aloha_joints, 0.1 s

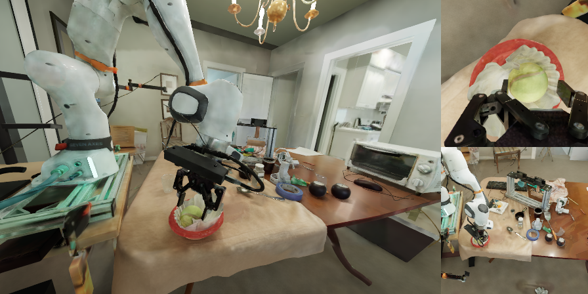R joints -20 24 -24 -137 1 147 -86, 284 -336 55, -25 3 -97, -64 75 19, 76. Camera 188 -659 323, 46 86 -24, 89 -46 6
[-0.353, 0.416, -0.426, -2.397, 0.015, 2.571, -1.504, 0.86]

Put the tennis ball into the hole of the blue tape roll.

[-0.400, 0.459, -0.383, -2.400, 0.061, 2.643, -1.557, 0.86]
